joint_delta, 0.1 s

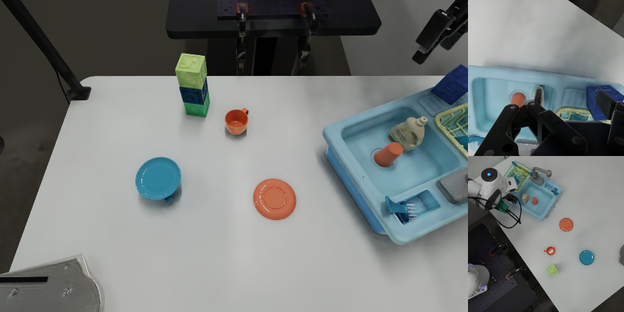R joints 47 14 -14 -142 8 157 -1, 411 258 208, 3 2 -100, -47 88 0, 77. Camera 813 -144 558, -46 1 -89, 3 100 0

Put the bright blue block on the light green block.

R525547515576494447530501
